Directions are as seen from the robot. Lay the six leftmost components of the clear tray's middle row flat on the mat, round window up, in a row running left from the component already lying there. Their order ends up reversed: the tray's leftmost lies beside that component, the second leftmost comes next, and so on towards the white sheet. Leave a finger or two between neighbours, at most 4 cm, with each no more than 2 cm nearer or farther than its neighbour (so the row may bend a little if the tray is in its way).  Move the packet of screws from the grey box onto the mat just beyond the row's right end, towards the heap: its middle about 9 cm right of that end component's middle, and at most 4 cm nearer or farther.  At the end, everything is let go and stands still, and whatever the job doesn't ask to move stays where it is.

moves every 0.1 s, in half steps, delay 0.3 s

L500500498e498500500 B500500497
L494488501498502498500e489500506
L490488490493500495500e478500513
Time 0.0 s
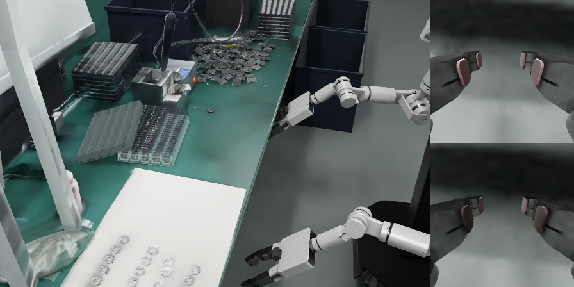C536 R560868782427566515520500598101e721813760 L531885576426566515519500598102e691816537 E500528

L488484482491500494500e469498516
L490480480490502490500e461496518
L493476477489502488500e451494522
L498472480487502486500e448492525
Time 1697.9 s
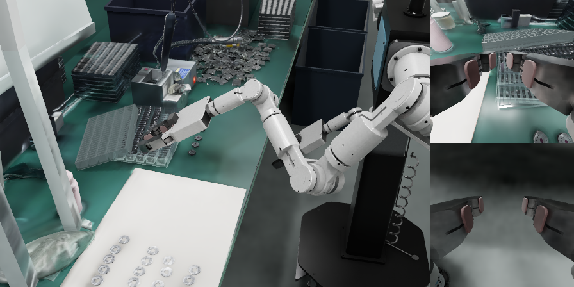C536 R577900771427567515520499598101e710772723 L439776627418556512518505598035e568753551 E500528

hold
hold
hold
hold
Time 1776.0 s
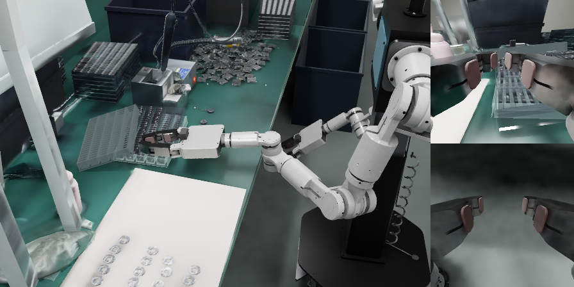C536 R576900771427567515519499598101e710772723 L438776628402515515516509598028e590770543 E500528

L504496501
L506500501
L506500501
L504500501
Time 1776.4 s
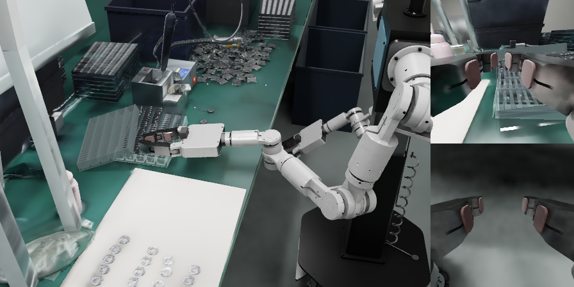C536 R576900771427567515519499598101e710772723 L439775628402515514516509598028e590771543 E500528

L502502502
L502504500
L500504500
hold
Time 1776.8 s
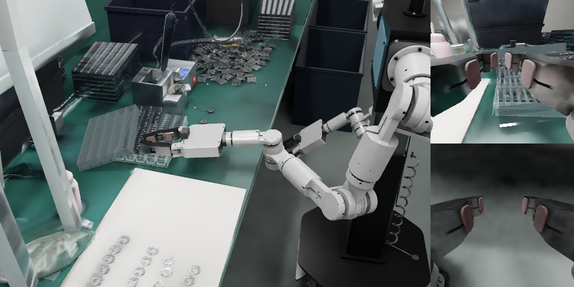C536 R576900771427567515519499598101e710772723 L439776628402515514516509598028e591771542 E500528

L500504500
L500504500
L500504500
hold
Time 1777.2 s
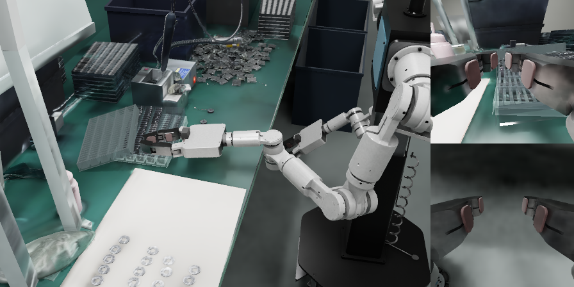C536 R576900771427567515519499598101e710772723 L440776627402515514516508598028e591771542 E500528

L500504500
L500504500
L500506500
hold
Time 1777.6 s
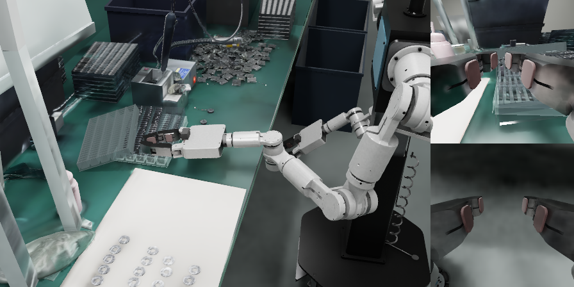C536 R576900771427567515519499598101e710772723 L440776628402515514516508598028e591771542 E500528

hold
hold
hold
hold
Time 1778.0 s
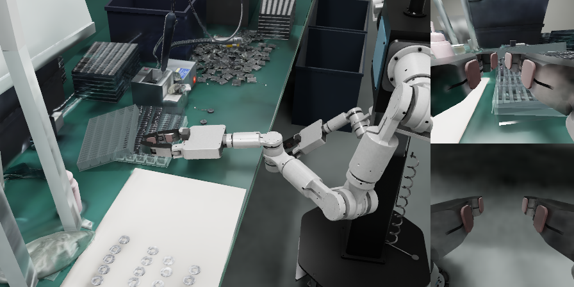C536 R576900771427567515519499598101e710772723 L440776628402514514515508598028e591771542 E500528

hold
L500498502
L500500502500500502494
L500500500500500502494
hold
L498500502
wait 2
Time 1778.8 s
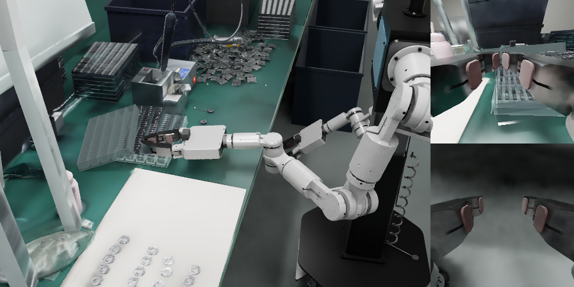C536 R576900771427567515519499598101e710772723 L440776628402514514516508598020e591771542 E500528

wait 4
L500496500
L500492498
L500486500500500500505
L500482500500500500505
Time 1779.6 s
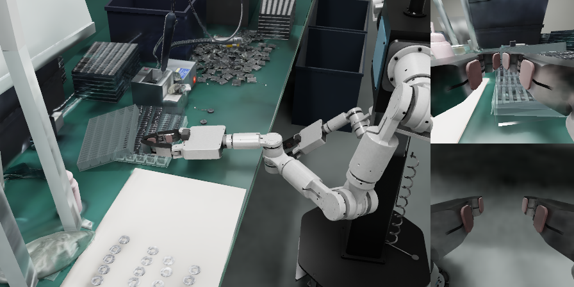C536 R576900771427567515519499598101e710772723 L439776628402514514515508598020e591771542 E500528

L500480500500500500507
L500478502500500500508
L501480496501498485500
L502484489502498471500
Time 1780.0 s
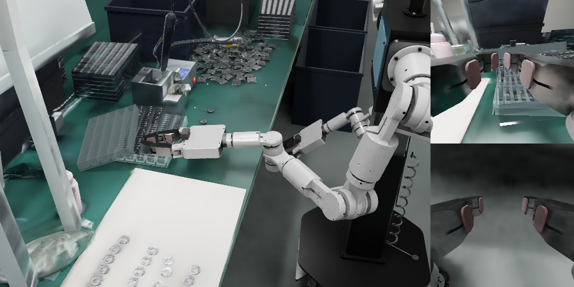C536 R576900771427567515519499598101e710772723 L440776627402515514516509598031e590771543 E500528

L503480493504500469505
L503478493502498469506
L501484496500498469500
L499482496501498471500
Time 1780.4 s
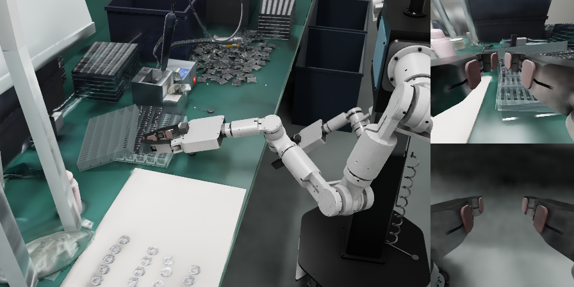C536 R576900771427567515519499598101e710772723 L441774626406532513516507598033e586768547 E500528

L499486494498498470500
L497490496496500470500
L496484503499500486507
L498492498499498486505
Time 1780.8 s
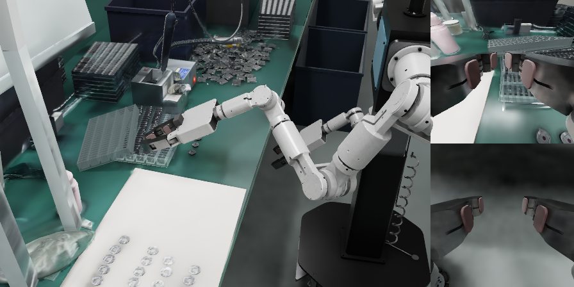C536 R576900771427567515519499598101e710772723 L442772624416554511516504599025e575759555 E500528

L499502496496500478500e451440510
L496494499497500482500e452438505
L495494495498498492500
L496496499
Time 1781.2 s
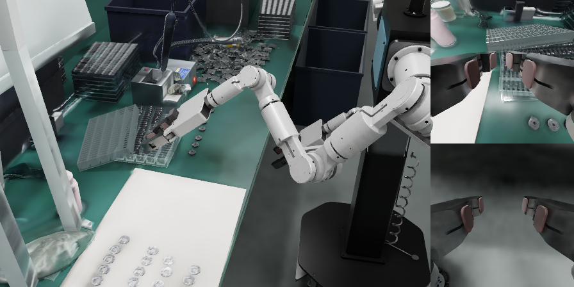C536 R576900771427567515520499598101e710772723 L442773624426567510517503599031e567749561 E500528

L500504500500500500506
L500504500500500500505e491492485
L500504500e489490484
L500506498
